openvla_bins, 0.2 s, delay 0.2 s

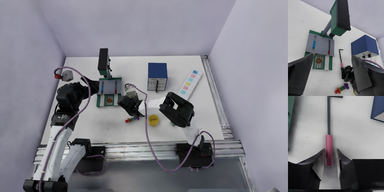R -66 40 1051, -7 -40 91, 97 -24 -3, 26. L -279 -57 817, 8 -72 69, 87 -28 -40, 87. Camera 954, 1 -51 -86

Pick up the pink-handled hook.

128 128 128 127 128 129 73 128 128 128 128 128 128 255
